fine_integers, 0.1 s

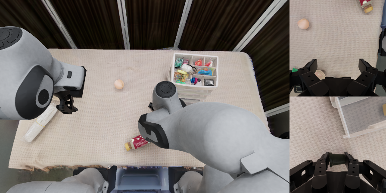R 344 -94 57, 1 -4 -100, -41 -91 3, 31. L 332 246 309, 1 0 -100, -100 -1 -1, 85. Camera 131 -19 860, 36 1 -93, 2 -100 -1
34415,-9444,5729,30354,-6444,213,3107,33207,24620,30876,-22250,22040,-171,8495

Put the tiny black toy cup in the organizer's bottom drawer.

32916,-9229,7967,30625,-6872,-44,8,33204,24620,30872,-22250,22040,-170,8493
